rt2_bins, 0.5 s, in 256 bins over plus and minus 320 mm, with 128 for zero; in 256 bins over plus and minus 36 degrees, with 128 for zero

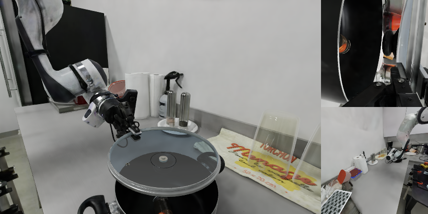R 489 -268 183, -2 -97 -23, 0 -23 97, 15. Camera 255 -595 391, 67 68 -30, 71 -70 3

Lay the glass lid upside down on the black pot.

0 128 128 128 128 128 128 255
